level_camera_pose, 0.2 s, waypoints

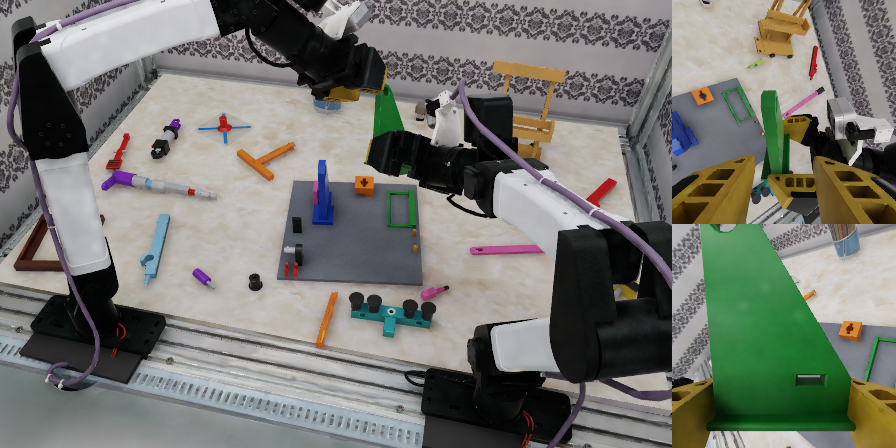R 84 548 696, -65 39 65, 72 58 38, 84. L 40 443 723, 67 70 25, 72 -51 -48, 41. Camera 755, 0 70 71, 100 1 0
R521637424435539565572558538084 L510611431567570525572449452041

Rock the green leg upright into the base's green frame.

R520630425432531567570555545043
